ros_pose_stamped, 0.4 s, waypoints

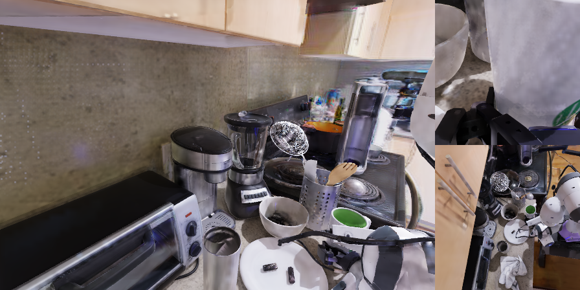R 332 -96 39, 47 -78 -40, -86 -52 1, 75. Camera 281 488 524, 63 -69 -36, -74 -68 1
pose: {position: {x: 0.3320, y: -0.0956, z: 0.0391}, orientation: {x: 0.731, y: -0.410, z: 0.474, w: 0.270}}
gripper: {position: 0.0751}

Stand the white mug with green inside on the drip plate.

pose: {position: {x: 0.3309, y: -0.0906, z: 0.0769}, orientation: {x: 0.734, y: -0.415, z: 0.467, w: 0.265}}
gripper: {position: 0.0345}
